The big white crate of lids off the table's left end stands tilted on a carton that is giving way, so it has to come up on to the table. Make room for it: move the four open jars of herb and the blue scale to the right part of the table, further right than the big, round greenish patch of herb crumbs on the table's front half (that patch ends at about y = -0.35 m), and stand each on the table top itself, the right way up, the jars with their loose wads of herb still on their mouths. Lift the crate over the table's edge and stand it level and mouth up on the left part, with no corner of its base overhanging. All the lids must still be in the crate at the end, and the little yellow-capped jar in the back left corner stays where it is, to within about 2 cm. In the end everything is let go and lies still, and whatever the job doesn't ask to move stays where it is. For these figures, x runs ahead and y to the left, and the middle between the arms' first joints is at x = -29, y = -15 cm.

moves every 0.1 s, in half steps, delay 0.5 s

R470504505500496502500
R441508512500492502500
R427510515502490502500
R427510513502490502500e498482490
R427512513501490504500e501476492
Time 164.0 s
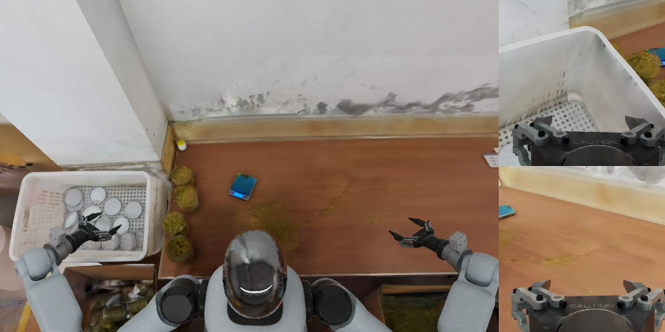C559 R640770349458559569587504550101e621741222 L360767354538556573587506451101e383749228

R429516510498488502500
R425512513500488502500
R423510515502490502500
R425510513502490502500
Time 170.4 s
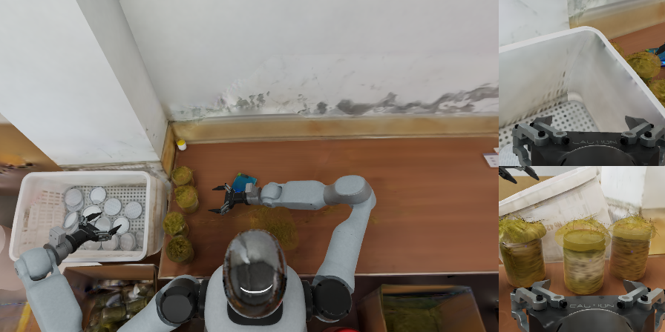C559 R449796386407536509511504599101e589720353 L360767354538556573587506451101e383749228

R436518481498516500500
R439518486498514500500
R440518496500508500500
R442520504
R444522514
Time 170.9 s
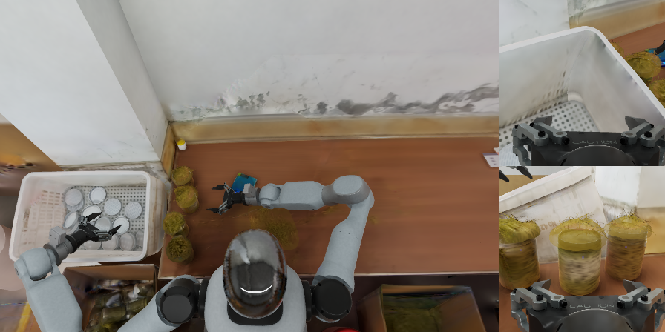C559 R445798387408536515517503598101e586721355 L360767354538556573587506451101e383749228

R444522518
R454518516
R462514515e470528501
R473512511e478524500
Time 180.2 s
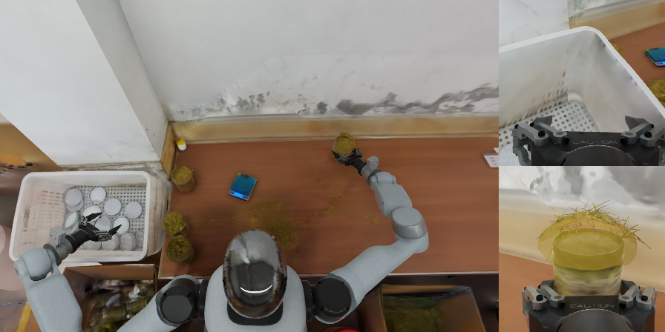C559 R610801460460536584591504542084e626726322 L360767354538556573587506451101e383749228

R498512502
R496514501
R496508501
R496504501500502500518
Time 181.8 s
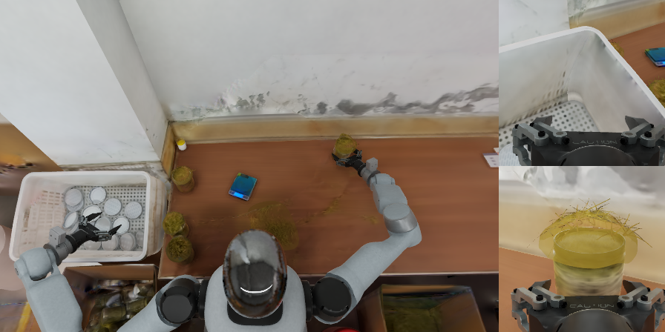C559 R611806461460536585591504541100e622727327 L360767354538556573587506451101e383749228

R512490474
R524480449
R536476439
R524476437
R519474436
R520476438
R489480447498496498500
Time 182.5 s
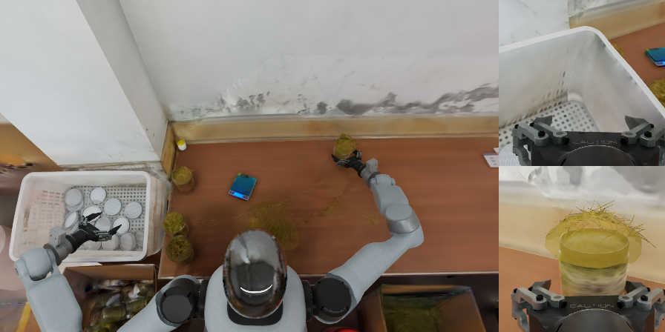C559 R613804456460536584591503542100e625725323 L360767354538556573587506451101e383749228

R457482451493492495500
R446482459493490497500
R444484467495488497500
R438490472493488493500
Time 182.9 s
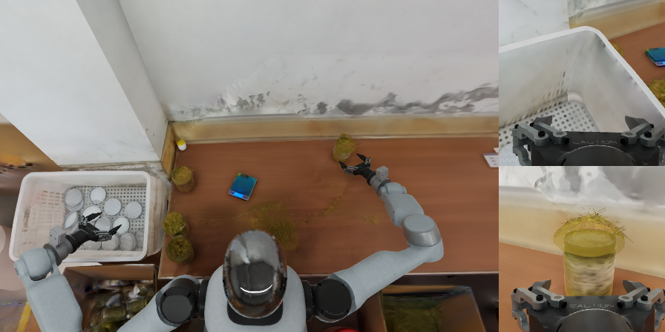C559 R617800445460536584591503542100e632719312 L360767354538556573587506451101e383749228

R435490475493488493500
R433488475495486495500
R434492473493486493500
R439490476493488493500
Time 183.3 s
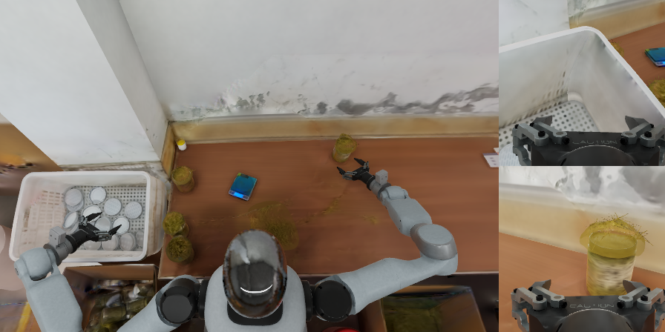C559 R610797436456540580588502547100e636714303 L360767354538556573587506451101e383749228

R437488476495488495500
R434492473495488493500
R436492472493488493500
R435490475493486493500
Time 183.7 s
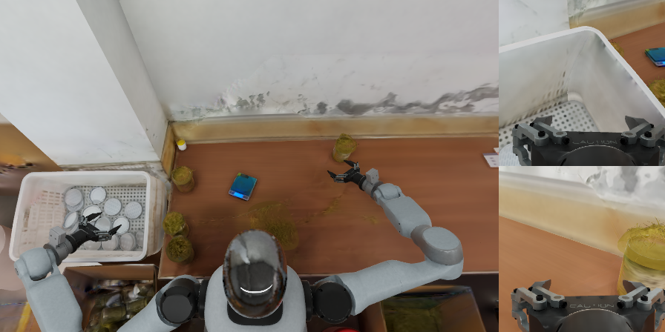C559 R596795431451547573583500556100e636712300 L360767354538556573587506451101e383749228

R433490475493486493500
R431490475495486493500
R433490475495486493500
R433492475493486493500
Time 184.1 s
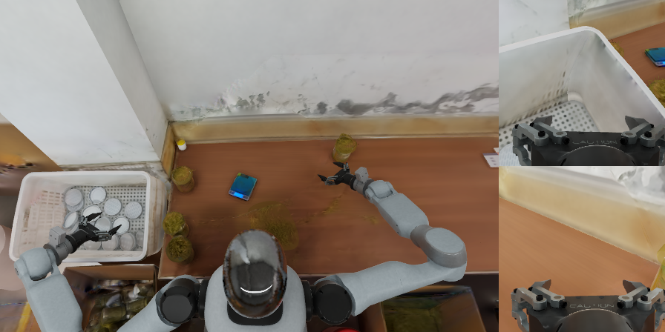C559 R581794425446553565577499564100e636709299 L360767354538556573587506451101e383749228

R435490477493486493500e496496511
R433490477495486493460e494496513
R431490475495486493460
R432492473495486493462
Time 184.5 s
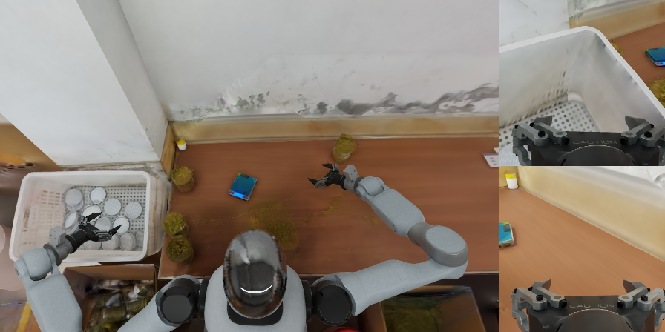C559 R568792420443559557570499571100e636707300 L360767354538556573587506451101e383749228

R433488477495488493482
R433490475493488493493
R433486477495486493500
R435488477495486493500
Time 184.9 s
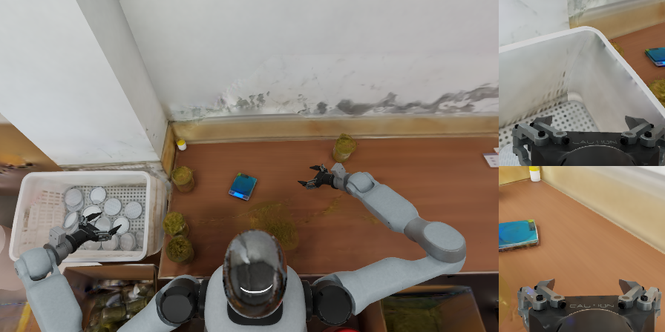C559 R556791415442564549564500577081e634705303 L360767354538556573587506451101e383749228

R433490477493486493500
R439490478495488493500
R461492486497492496500
R470494489498494498500
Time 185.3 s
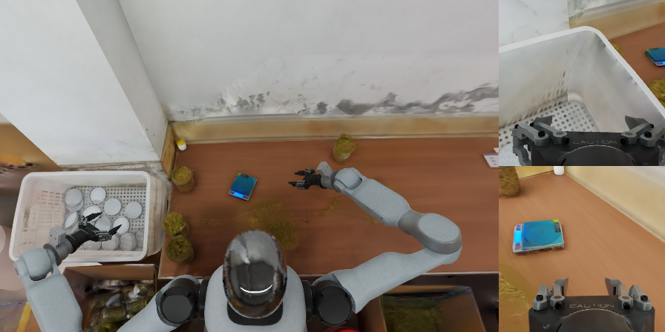C559 R542790410441570540557500582054e631701309 L360767354538556573587506451101e383749228

R472496491497494496500
R470496491497494496500
R474494492497494496500
R481496493
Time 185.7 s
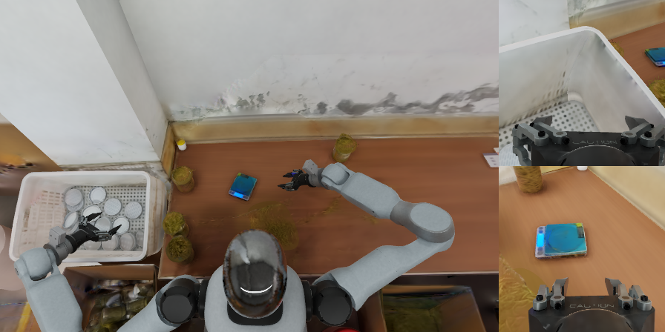C559 R530788405441574532549502587054e627697315 L360767354538556573587506451101e383749228

R483496497500498498500
R487498496498498498500
R489496498
R492496499500498500500
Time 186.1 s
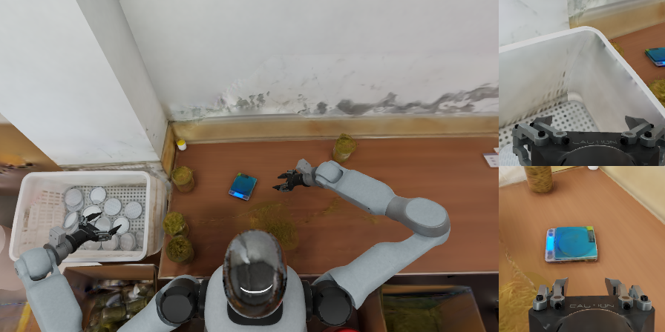C559 R524788403441576528546503589054e624695319 L360767354538556573587506451101e383749228

R490496500500498498500
R489498498
R494496501
Re494490503
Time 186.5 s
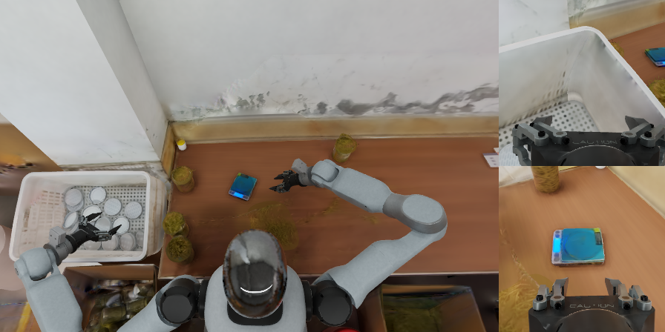C559 R521787401442577525543504590054e622694321 L360767354538556573587506451101e383749228

Re494490503
hold
hold
hold
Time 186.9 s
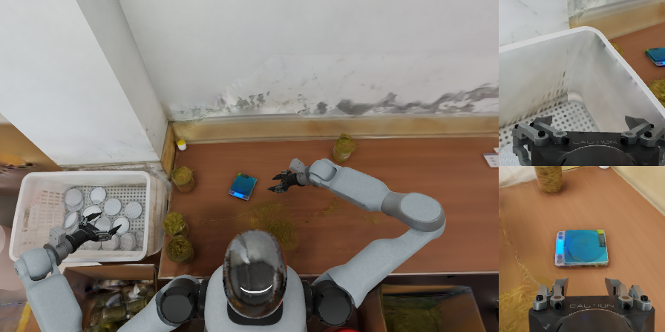C559 R519787401442578524543504590054e621693322 L360767354538556573587506451101e383749228

hold
hold
R473510511497498496500
R447518519496498490500
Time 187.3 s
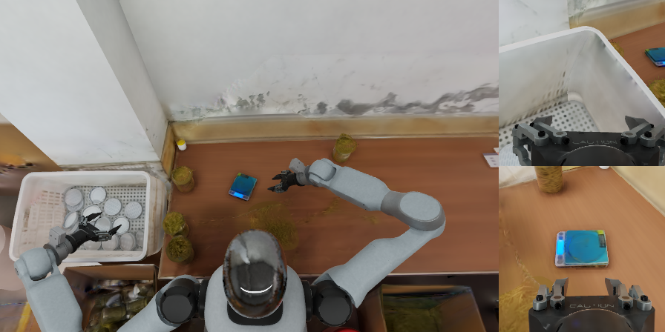C559 R519787401442578524543504590054e620692323 L360767354538556573587506451101e383749228

R439518521496498490500
R441518522496498490500
R439522525496500489500e423480560
R439518523496500490500e420478554
R445520524496500489500
R444522528496500489500
R441520524496498490500
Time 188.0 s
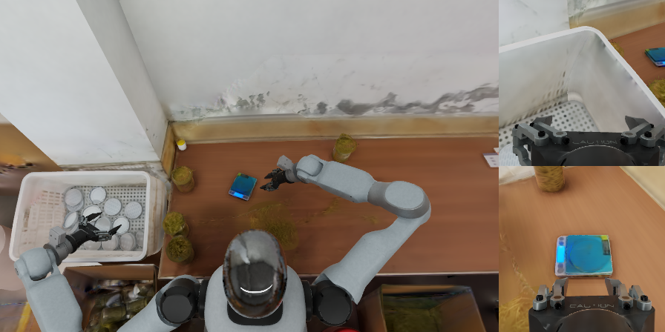C559 R508791405447582521542504591054e609689333 L360767354538556573587506451101e383749228

R442518526496500490500e407486536
R438520527496500489500e398484534
R444518528498498488500
R446522528496500490500
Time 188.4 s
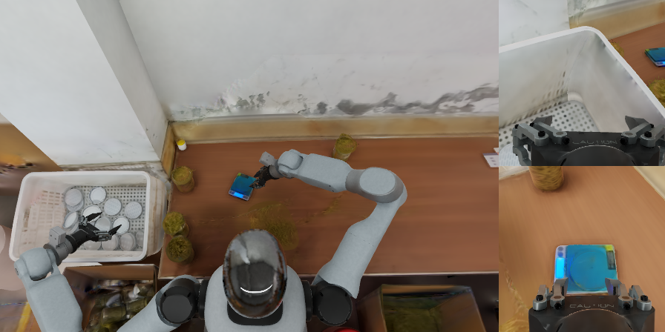C559 R496794408452586519542504591054e595687343 L360767354538556573587506451101e383749228

R442526526496500490500
R441524522496500490500
R457540520497500494500e432528518
R467556518e446538517
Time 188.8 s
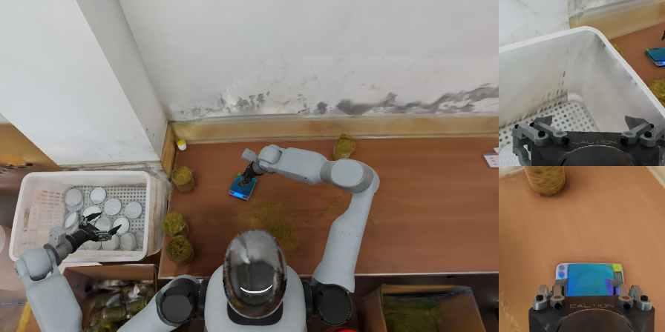C559 R482799413460590515541503591054e575687351 L360767354538556573587506451101e383749228

R486548511
R495538505
R501538504
R525530492
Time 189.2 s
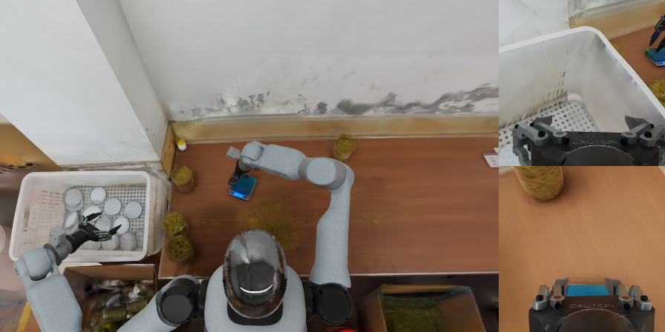C559 R471805417465593513541503591054e561691356 L360767354538556573587506451101e383749228

R546510484
R566498482
R571500476
R569504474
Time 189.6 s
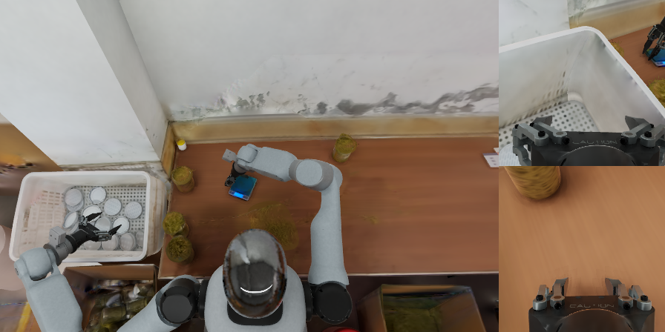C559 R469814418465593512541503591054e557696358 L360767354538556573587506451101e383749228

R566502472
R570502472
R569502474
R571502474
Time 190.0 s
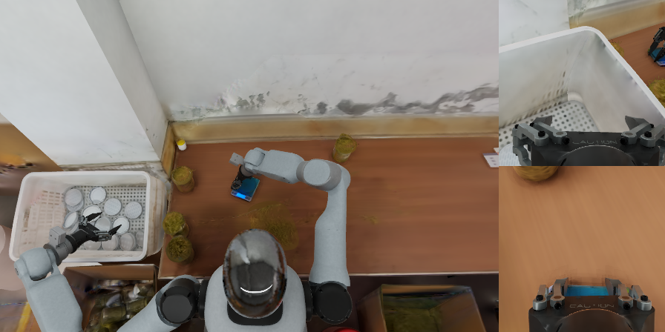C559 R479815415465593513541503591054e564694356 L360767354538556573587506451101e383749228

R571500474
R569502474
R568502472
R570502472
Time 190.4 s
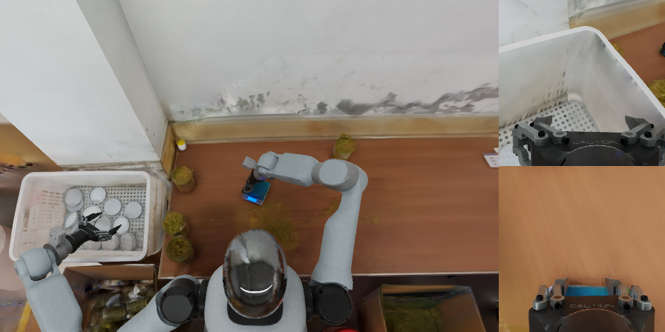C559 R491815411465593513541503591054e574691354 L360767354538556573587506451101e383749228

R569502474e534476474
R566502472e532476472
R570502472
R570502472
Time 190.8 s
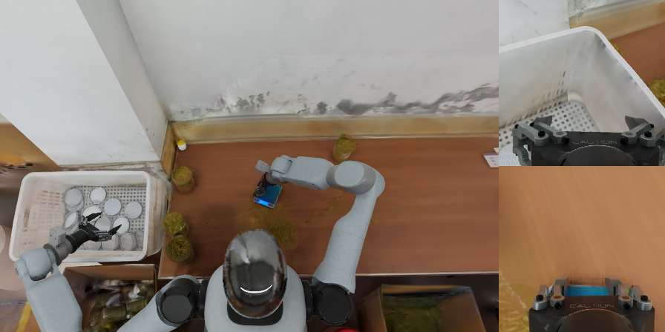C559 R506815405465593513541503591054e585687348 L360767354538556573587506451101e383749228

R568500472
R570500472
R567502474
R566502472
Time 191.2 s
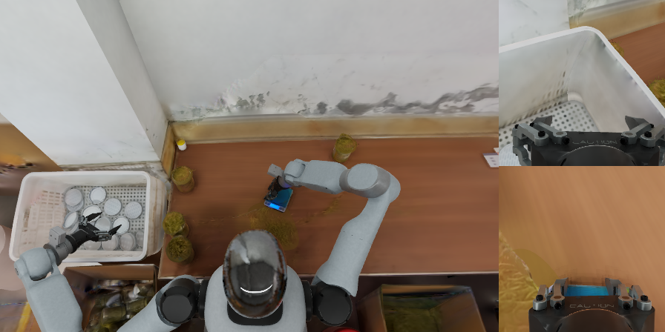C559 R519815401465593513541503591054e593684343 L360767354538556573587506451101e383749228

R568500472
R567500474
R567500474e547506457
R569500474e551508453
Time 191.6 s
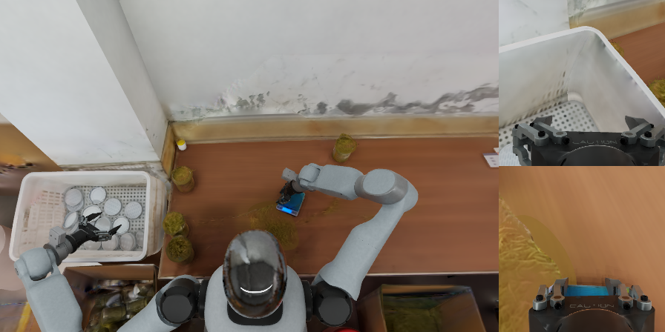C559 R531815396465593513541503591054e601682337 L360767354538556573587506451101e383749228

R567502474
R559500476
R553500479
R544500482
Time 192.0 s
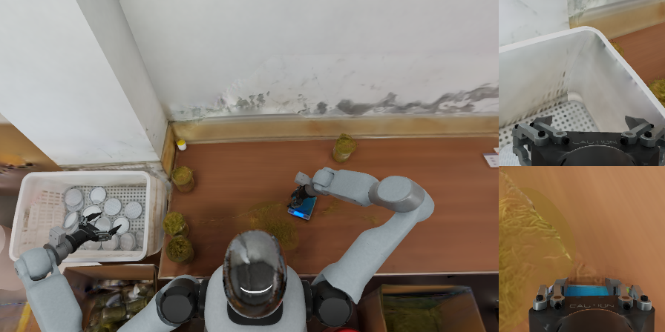C559 R546815391465593513540503591054e610681328 L360767354538556573587506451101e383749228

R534500486
R527502489
R523502490
R521502492
